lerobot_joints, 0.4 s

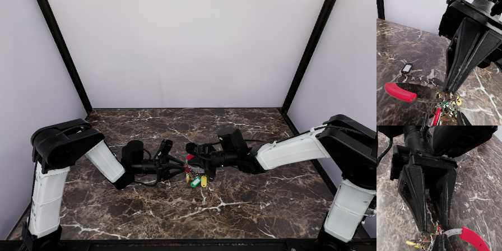R joints 50 102 49 22 -24 -29, 270 -11 94, 24 84 -48, 96 -15 22, 2. L joints -39 121 41 68 45 -6, 271 26 68, 9 -99 -14, -96 -12 25, 27. Camera -171 2 656, 76 0 -65, -1 -100 0
{"right_j1.pos": 49.8, "right_j2.pos": 102.4, "right_j3.pos": 49.3, "right_j4.pos": 21.6, "right_j5.pos": -23.7, "right_j6.pos": -28.6, "right_grip.pos": 2, "left_j1.pos": -39.0, "left_j2.pos": 120.9, "left_j3.pos": 40.7, "left_j4.pos": 68.4, "left_j5.pos": 45.1, "left_j6.pos": -5.7, "left_grip.pos": 30}

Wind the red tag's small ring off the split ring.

{"right_j1.pos": 49.8, "right_j2.pos": 102.4, "right_j3.pos": 49.3, "right_j4.pos": 21.6, "right_j5.pos": -23.5, "right_j6.pos": -28.6, "right_grip.pos": 0, "left_j1.pos": -39.2, "left_j2.pos": 123.8, "left_j3.pos": 43.4, "left_j4.pos": 70.5, "left_j5.pos": 45.3, "left_j6.pos": -10.9, "left_grip.pos": 30}
